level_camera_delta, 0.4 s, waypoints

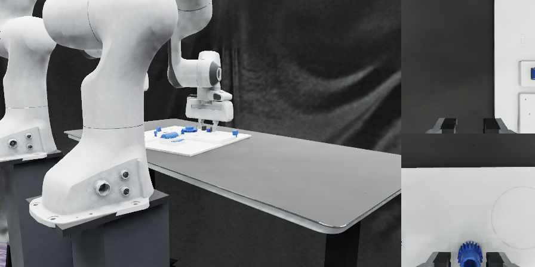R 30 205 1256, -1 100 1, 81 1 -59, 30. L -290 97 1316, 0 100 0, 81 0 -58, 22. Camera 235, 0 18 98, 100 0 0

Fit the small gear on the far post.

R500488501499500499470 L500500500500500500502
